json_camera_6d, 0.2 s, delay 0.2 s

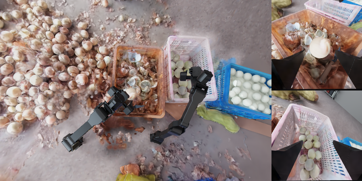R 401 -133 923, 24 -62 74, 96 3 -28, 85. L -58 37 853, 46 -33 82, 66 75 -7, 86. Camera 1181, 14 -20 -97
{"right": {"position": [0.401, -0.133, 0.923], "rotation": [-0.158, -0.781, -0.604, 0.959, 0.025, -0.283], "gripper": 0.085}, "left": {"position": [-0.058, 0.037, 0.853], "rotation": [0.590, -0.579, -0.563, 0.663, 0.746, -0.072], "gripper": 0.086}}

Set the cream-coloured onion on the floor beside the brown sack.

{"right": {"position": [0.401, -0.133, 0.923], "rotation": [-0.156, -0.781, -0.604, 0.959, 0.027, -0.283], "gripper": 0.086}, "left": {"position": [-0.125, 0.013, 0.833], "rotation": [0.518, -0.645, -0.563, 0.761, 0.647, -0.041], "gripper": 0.086}}
